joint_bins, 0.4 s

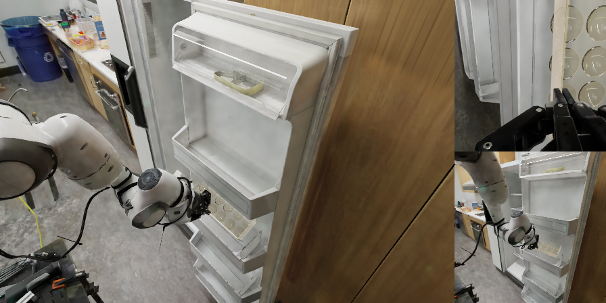R joints -4 33 3 -129 3 194 81, 651 -20 164, 51 0 -86, 86 6 51, 2. Camera 314 -539 974, 49 58 -64, 76 -65 0

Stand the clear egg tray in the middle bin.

137 151 120 155 132 108 128 0
